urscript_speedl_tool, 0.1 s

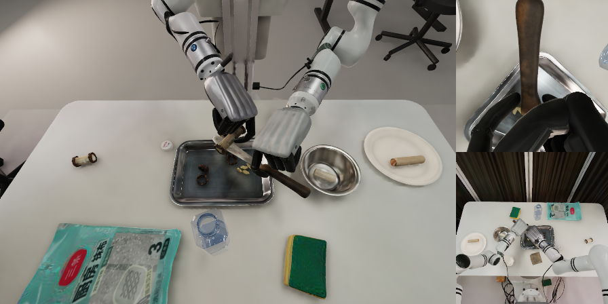R -7 359 267, 12 99 0, 73 -9 -68, 20, tips -32 95 116, -51 112 136, -39 71 78, -49 76 61, -64 78 50. L 77 386 192, -24 96 -15, -71 -27 -65, 23, tips 20 95 120, 42 117 141, 33 73 79, 47 77 69, 61 81 58. Camera 469, -4 84 54, 100 4 0

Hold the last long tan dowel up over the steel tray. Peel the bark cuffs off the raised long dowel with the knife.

speedl(in_tool([0.017, -0.010, 0.039, -0.02, -0.04, 0.00]), a=5) # right
rq_move(255) # right
set_thumb([0.000, 0.000, 0.000]) # right
set_index([0.000, 0.000, 0.000]) # right
set_middle([0.000, 0.000, 0.000]) # right
set_ring([0.000, 0.000, 0.000]) # right
set_little([0.000, 0.000, 0.000]) # right
speedl(in_tool([-0.016, -0.001, -0.009, 0.00, 0.00, 0.00]), a=5) # left
rq_move(255) # left
set_thumb([0.000, 0.000, 0.000]) # left
set_index([0.000, 0.000, 0.000]) # left
set_middle([0.000, 0.000, 0.000]) # left
set_ring([0.000, 0.000, 0.000]) # left
set_little([0.000, 0.000, 0.000]) # left
